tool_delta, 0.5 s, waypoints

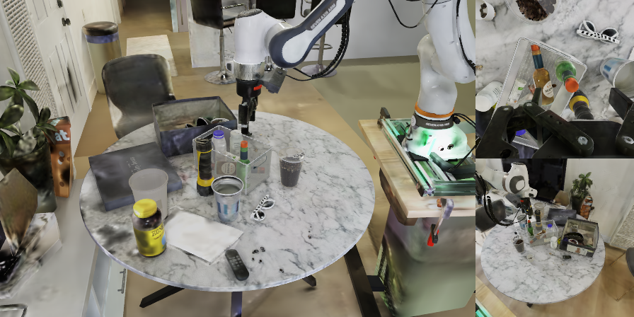R 34 556 1040, 1 100 -2, -26 -1 -97, 88. Camera 797, 0 54 84, 100 0 0

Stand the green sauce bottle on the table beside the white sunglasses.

R488504508501498501500
